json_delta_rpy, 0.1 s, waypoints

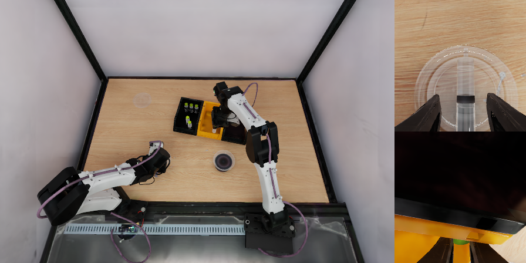R 414 -49 65, -5 25 -97, -98 -21 0, 15. L 224 193 33, 60 0 -80, 0 -100 0, 39. Camera -133 -22 968, 49 5 -87, 11 -99 0

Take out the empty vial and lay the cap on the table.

{"right": {"position": {"x": 0.8, "y": 0.2, "z": 6.6}, "rotation": {"roll": 0.1, "pitch": -0.4, "yaw": 0.2}, "grip": 0.00}, "left": {"position": {"x": 1.0, "y": -0.9, "z": 6.2}, "rotation": {"roll": -0.1, "pitch": 0.1, "yaw": 0.0}, "grip": 0.43}}
